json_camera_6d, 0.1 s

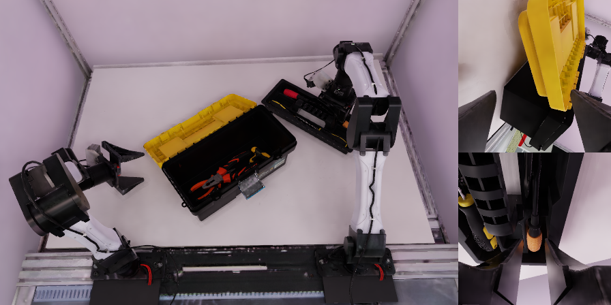R 371 -122 1099, 2 52 85, 60 -69 40, 29. L -271 43 1012, 68 -32 65, 13 -83 -54, 88. Camera 956, -4 -51 -86
{"right": {"position": [0.371, -0.122, 1.099], "rotation": [-0.799, -0.505, 0.327, 0.601, -0.690, 0.403], "gripper": 0.029}, "left": {"position": [-0.271, 0.043, 1.012], "rotation": [-0.717, -0.457, 0.526, 0.131, -0.830, -0.542], "gripper": 0.088}}

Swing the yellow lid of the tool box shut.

{"right": {"position": [0.370, -0.130, 1.084], "rotation": [-0.798, -0.511, 0.319, 0.602, -0.696, 0.391], "gripper": 0.028}, "left": {"position": [-0.271, 0.043, 1.012], "rotation": [-0.717, -0.457, 0.526, 0.131, -0.830, -0.542], "gripper": 0.088}}
